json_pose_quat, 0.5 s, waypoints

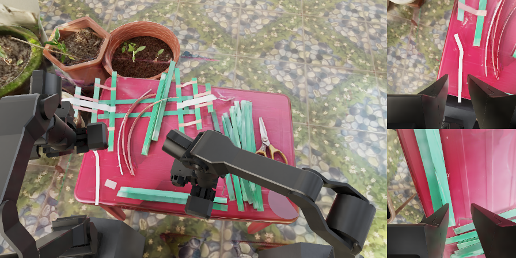R 175 24 52, -2 -4 -100, 99 -16 -1, 27. L 210 358 131, 11 2 -99, 27 -96 1, 23. Camera -23 53 794, 44 3 -90, 11 -99 2
{"right": {"position": [0.175, 0.024, 0.052], "rotation": [0.007, 0.761, 0.649, -0.019], "gripper": 0.027}, "left": {"position": [0.210, 0.358, 0.131], "rotation": [0.003, -0.989, -0.135, -0.058], "gripper": 0.023}}

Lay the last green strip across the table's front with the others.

{"right": {"position": [0.257, -0.028, 0.048], "rotation": [0.005, 0.937, 0.350, -0.020]}, "left": {"rotation": [0.003, -0.989, -0.135, -0.059]}}
